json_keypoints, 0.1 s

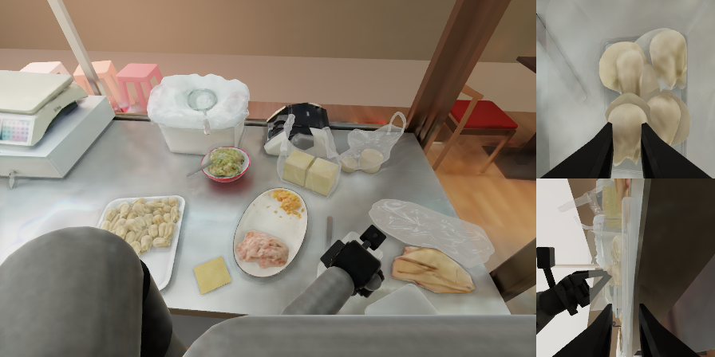R 225 -285 6, 91 41 0, -1 0 -100, 21. L 379 -129 49, 42 -20 -89, -71 -68 -19, 20. Base. Camera 65 61 681, 71 0 -71, 0 -100 0
{"right": {"points": [115.3, -334.2, 6.7, 224.7, -284.8, 26.5, 224.5, -284.7, -14.1]}, "left": {"points": [329.0, -105.3, 155.7, 364.6, -142.2, 45.4, 393.1, -115.3, 52.8]}, "base": [0.0, 0.0, 0.000]}

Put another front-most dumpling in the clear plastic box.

{"right": {"points": [115.3, -334.0, 6.4, 224.6, -284.5, 26.9, 224.5, -284.4, -14.8]}, "left": {"points": [330.3, -104.5, 150.6, 366.3, -141.0, 40.5, 393.9, -114.9, 47.6]}, "base": [0.0, 0.1, 0.000]}
